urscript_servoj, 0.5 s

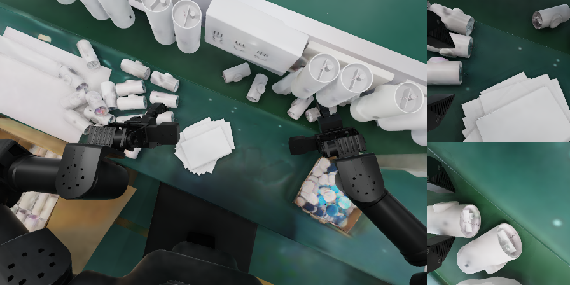R joints -35 -64 63 -115 48 29 63, 502 -307 15, 51 -15 -84, 77 52 37, 63. L joints -30 66 -56 -156 -24 89 -59, 345 210 83, 40 -8 -91, -90 -20 -38, 67. Camera 264 29 764, 7 2 -100, 23 -97 0
servoj([-0.6144, -1.1227, 1.1056, -2.0119, 0.8382, 0.5041, 1.0977]) # right
rq_move(105) # right
servoj([-0.5290, 1.1452, -0.9755, -2.7186, -0.4187, 1.5592, -1.0258]) # left
rq_move(95) # left

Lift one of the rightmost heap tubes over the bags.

rq_move(103) # right
servoj([-0.3396, 1.0631, -0.8875, -2.5585, -0.4875, 1.4018, -0.9703]) # left
rq_move(98) # left
